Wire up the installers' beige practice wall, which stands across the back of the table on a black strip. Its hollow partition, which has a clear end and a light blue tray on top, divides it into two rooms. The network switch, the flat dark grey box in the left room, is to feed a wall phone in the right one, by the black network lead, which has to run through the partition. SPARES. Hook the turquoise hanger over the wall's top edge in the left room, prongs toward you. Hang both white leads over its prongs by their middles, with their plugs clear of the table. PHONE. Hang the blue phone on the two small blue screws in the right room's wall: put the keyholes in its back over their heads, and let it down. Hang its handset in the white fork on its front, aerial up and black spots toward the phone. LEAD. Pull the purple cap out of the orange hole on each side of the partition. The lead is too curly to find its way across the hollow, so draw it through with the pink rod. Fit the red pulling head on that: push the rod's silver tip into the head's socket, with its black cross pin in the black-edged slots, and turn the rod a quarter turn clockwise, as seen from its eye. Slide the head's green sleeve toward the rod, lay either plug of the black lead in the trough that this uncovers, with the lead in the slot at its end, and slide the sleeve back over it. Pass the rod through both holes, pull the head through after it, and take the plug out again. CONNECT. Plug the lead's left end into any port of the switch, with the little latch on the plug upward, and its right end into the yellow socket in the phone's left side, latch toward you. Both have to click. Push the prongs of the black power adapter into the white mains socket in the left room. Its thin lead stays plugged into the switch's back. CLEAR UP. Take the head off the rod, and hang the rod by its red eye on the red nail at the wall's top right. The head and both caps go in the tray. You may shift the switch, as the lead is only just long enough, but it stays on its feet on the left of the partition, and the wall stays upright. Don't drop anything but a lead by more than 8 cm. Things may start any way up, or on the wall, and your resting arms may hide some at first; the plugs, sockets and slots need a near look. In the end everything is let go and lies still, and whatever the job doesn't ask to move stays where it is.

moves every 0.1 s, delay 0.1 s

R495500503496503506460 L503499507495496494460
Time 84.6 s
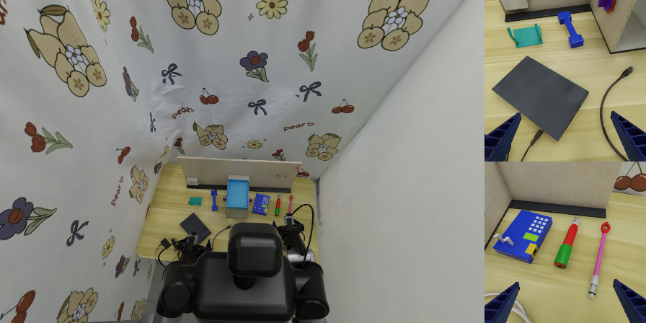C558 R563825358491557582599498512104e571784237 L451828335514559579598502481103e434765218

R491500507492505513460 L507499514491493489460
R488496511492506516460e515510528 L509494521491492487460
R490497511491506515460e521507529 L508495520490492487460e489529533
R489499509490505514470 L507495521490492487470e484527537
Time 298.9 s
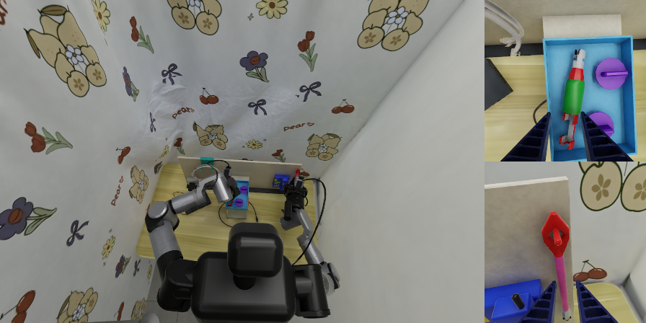C558 R581798406522528594597504477024e590785281 L491803387512592538599490492036e425744334

R491495472500507504500 L484511499500482494500
R489502481500506511500 L485510499500482494500
R487508489501505517500 L485510500500482495500
R488511493501506518500 L487509499499482495500
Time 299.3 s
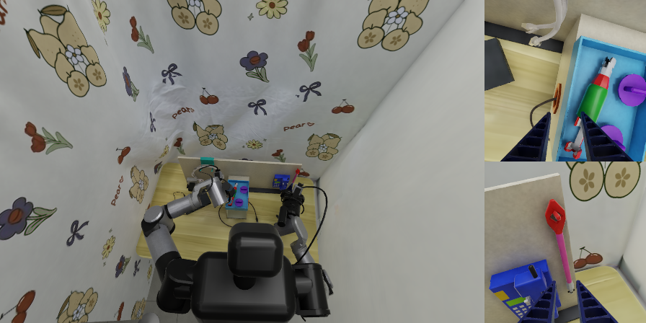C558 R577798397527530591593515467024e583789275 L485807387510591541596481519036e421748330

R488512493500505518500 L488508499499482495500
R488512493500505518508e498501497 L490506499499482496500
R488511493500505519508e502500498 L490506499498482497500
R486511493500505518505 L489507499497481498500
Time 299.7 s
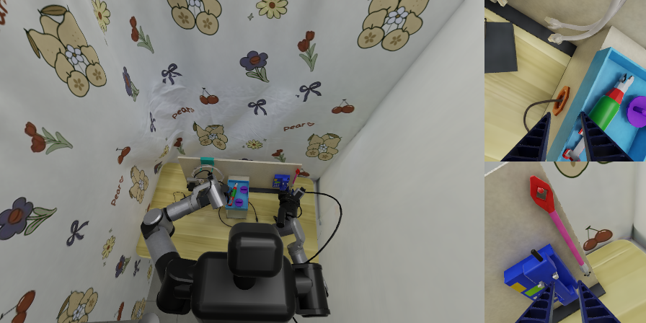C558 R572803395525536590583540461029e578791273 L482809387506590543586474543036e420751329

R487511493500506518500 L489508498497480498500
R500500500500500500500 L500500500500500500500
R500500500500500500500 L500500500500500500500
R498501499500501503500 L498498502500492498500
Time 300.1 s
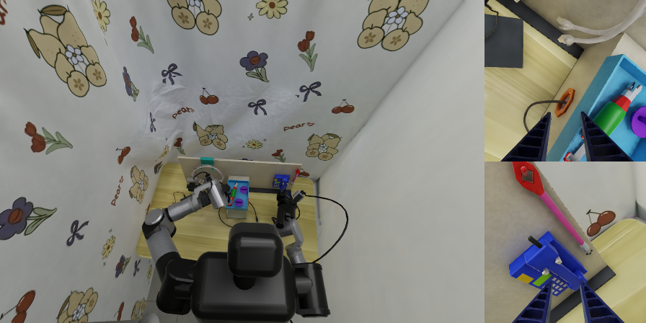C558 R569805393524539589575551457032e576791272 L481809387503591542582474550035e421752329

R497503498500501503500 L497502499499495500500
L498501500
hold
hold
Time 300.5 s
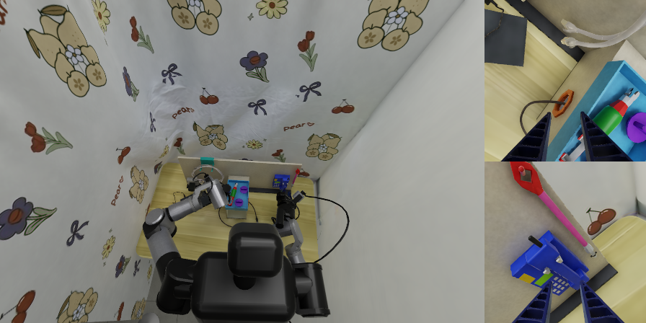C558 R568806393524540589573553457032e575792272 L481809387501591542579473555035e422752329

hold
hold
hold
hold
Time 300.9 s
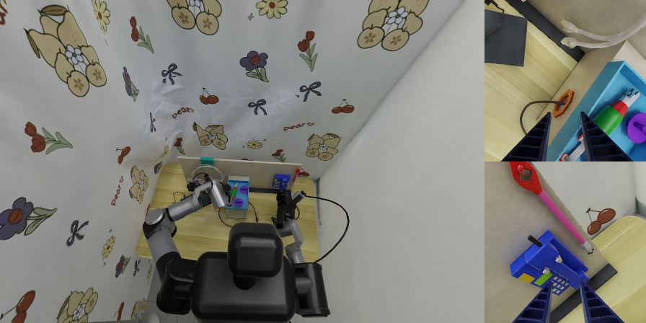C558 R568806393524540589573553457032e575792271 L480809387501591542579473555035e422752329

hold
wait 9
Re514496505
Re528492511
R499499501e533489514
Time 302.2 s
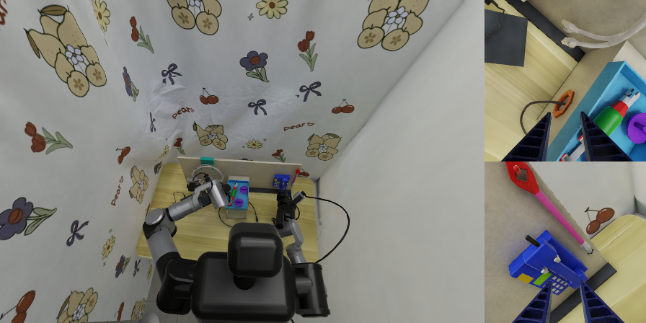C558 R569806393524540588572553456032e578791272 L480809387501591542579473555035e422752329

Re532487516
Re535483518
Re533483518
R502501499
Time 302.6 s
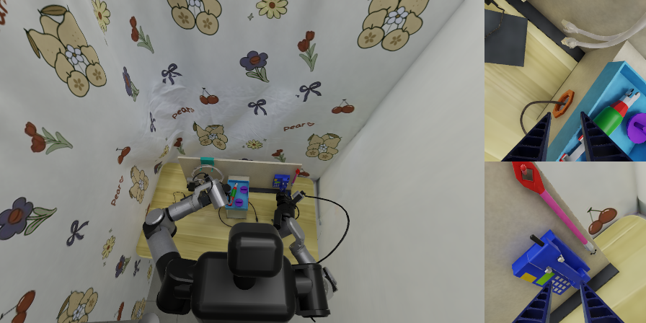C558 R568805393523540589573553457032e588787277 L480809387501591542579473555035e422752329

R503501499
R504501499
R503501500
hold
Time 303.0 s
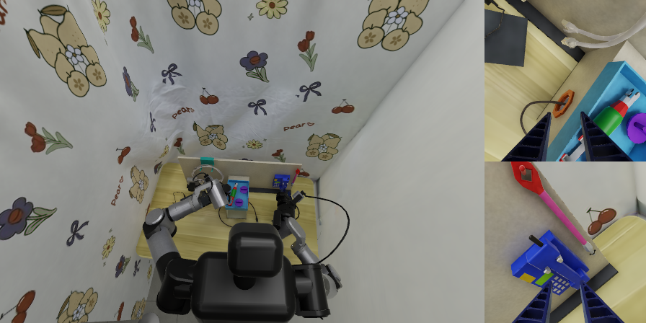C558 R568806393524540589573553457032e592785279 L480809387501591542579473555035e422752329

hold
hold
hold
hold
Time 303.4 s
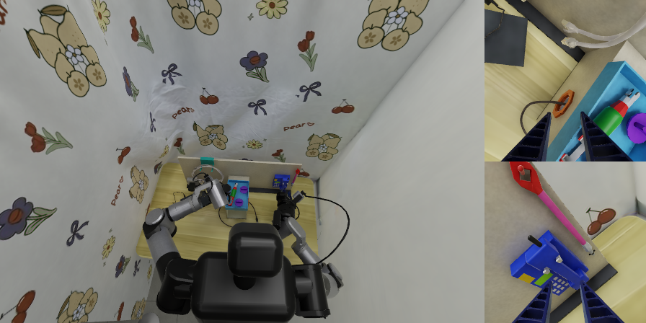C558 R568806393524540589573553457032e593784279 L480809387501591542579473555035e422752329

hold
R500500499e501500500
R498502499500501503500e500500500
R496504498500502506500e499500500
